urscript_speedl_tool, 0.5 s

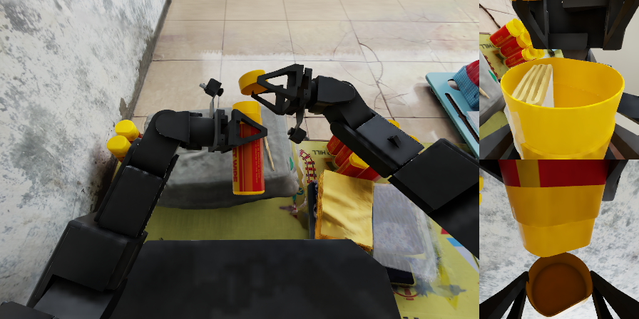R 42 313 349, -99 -14 5, 11 -91 -40, 64. L 32 358 261, 95 27 12, 30 -87 -39, 64. Base. Camera 775, 0 87 49, 100 0 0

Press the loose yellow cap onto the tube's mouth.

speedl(in_tool([0.004, 0.004, 0.006, 0.00, 0.01, -0.01]), a=5) # right
rq_move(104) # right
speedl(in_tool([0.002, -0.002, 0.000, 0.00, 0.00, 0.00]), a=5) # left
rq_move(108) # left
set_base([0.000, 0.000, 0.000])
